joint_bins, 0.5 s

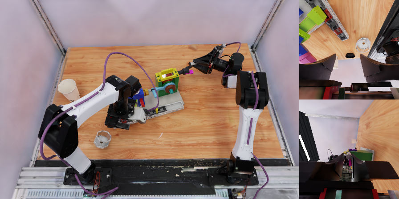R joints -6 137 80 63 -69 94, 512 -185 149, 44 90 4, 6 1 -100, 25. L joints -36 93 72 -74 -6 63, 230 199 122, -1 13 -99, -99 16 3, 85. Camera -179 3 955, 51 4 -86, 1 -100 -4

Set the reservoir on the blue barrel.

128 128 128 128 128 128 72 131 148 124 116 133 125 255
